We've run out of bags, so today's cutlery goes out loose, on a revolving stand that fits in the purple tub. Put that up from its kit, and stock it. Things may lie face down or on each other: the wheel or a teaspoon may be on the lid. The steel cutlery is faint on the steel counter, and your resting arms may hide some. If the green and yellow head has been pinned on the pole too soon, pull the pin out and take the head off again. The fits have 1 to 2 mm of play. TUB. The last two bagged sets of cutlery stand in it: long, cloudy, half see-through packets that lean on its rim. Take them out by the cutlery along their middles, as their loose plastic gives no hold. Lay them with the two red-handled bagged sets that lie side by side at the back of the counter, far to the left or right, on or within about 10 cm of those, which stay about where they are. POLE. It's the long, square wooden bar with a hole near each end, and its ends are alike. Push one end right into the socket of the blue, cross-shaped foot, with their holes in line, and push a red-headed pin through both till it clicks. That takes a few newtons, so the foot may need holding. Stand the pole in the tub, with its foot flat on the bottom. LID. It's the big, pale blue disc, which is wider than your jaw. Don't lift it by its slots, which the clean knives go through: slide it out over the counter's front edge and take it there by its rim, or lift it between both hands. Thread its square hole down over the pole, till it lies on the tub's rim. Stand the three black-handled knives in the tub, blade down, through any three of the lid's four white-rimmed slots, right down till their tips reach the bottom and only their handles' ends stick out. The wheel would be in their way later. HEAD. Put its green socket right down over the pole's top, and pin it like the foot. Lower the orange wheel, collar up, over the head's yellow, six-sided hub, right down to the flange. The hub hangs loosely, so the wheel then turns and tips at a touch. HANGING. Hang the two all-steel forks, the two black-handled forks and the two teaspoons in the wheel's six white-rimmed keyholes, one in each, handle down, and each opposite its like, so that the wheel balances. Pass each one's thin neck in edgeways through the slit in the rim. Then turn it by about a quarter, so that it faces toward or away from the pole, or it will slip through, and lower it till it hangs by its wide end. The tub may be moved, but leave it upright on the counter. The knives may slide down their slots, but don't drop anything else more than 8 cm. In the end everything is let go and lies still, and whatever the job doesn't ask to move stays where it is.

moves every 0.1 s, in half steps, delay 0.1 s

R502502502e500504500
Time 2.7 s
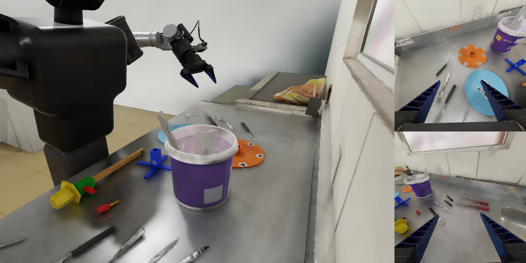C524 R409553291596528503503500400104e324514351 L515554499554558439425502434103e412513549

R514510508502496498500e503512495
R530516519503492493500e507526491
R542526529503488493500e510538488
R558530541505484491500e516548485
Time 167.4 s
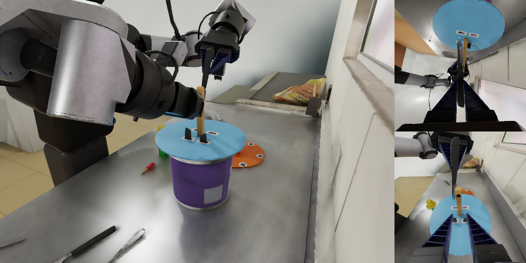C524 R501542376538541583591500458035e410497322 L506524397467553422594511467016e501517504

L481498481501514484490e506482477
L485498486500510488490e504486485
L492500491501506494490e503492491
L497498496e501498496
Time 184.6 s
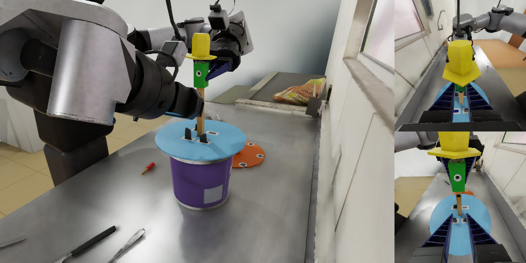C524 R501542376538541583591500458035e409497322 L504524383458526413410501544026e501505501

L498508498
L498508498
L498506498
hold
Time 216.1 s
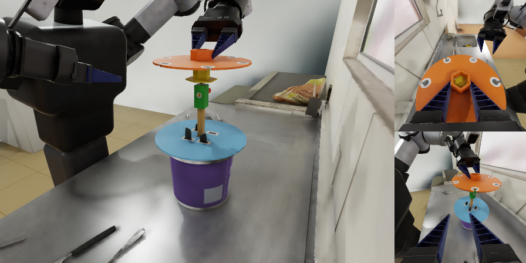C524 R463520365565526571574500433050e352504324 L505512384463547420409499541045e489470490

L500506502
hold
hold
hold
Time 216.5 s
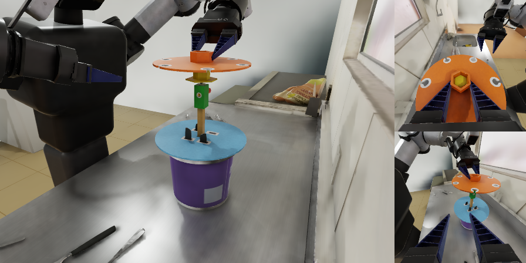C524 R463520365565526571574500433050e352504324 L505512384463547420409499541045e490470491

hold
L502510500
L500520500
L500524500
L498522500
L498520500
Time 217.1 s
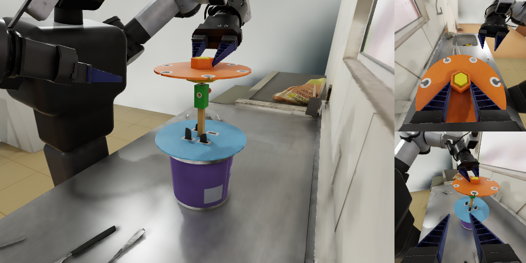C524 R463520365565526571574500433050e352504324 L505516384463547420409500541045e490471491

L498520500
L500516500
L500514498
L498506498500498500526
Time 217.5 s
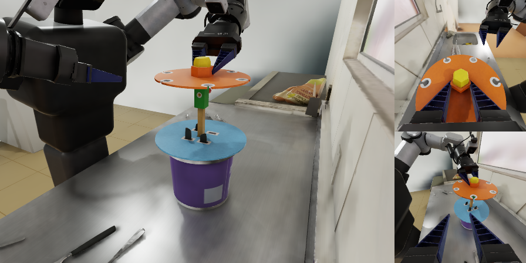C524 R463520365565526571574500433050e352504324 L505520384463547420409499541045e491473491

L498502500500500500526
L498502502502500500521
hold
hold
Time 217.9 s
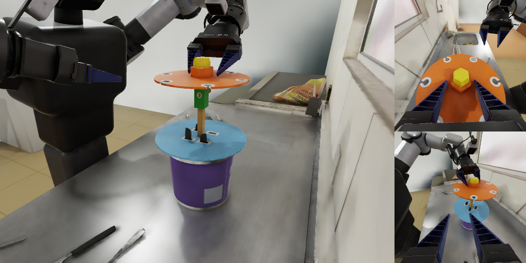C524 R463520365565526571574500433050e352504324 L505521384464547419409499540069e491473492

hold
hold
L507480519
L517458540
L528444546
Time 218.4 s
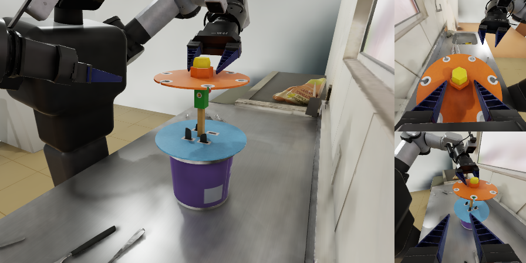C524 R463520365565526571574500433050e352504324 L506518387463547420409499541069e490472493

L526446546
L517466526
L507488507
hold
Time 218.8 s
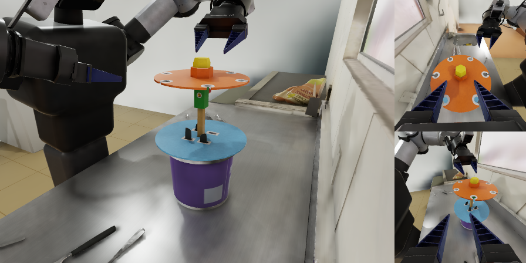C524 R463520365565526571574500433050e352504324 L509510394464547420409499540069e489471497

hold
L510504509e501504506
L532516531498496498500e503512520
L561534563497488494500e501520544
L584556599501482494500e499530563
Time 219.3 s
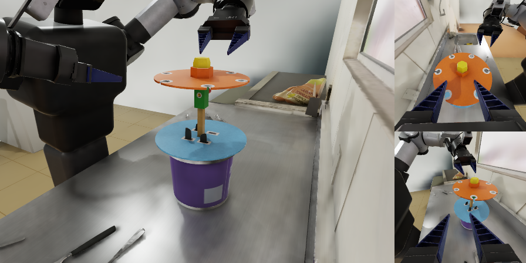C524 R463520365565526571574500433050e352504324 L512511396465547419408501540069e489472498

L593576630501478494500e495540578
L594596661503474495500e485548590
L580616687508472497500e472554598
L558630709510470496500e456556601
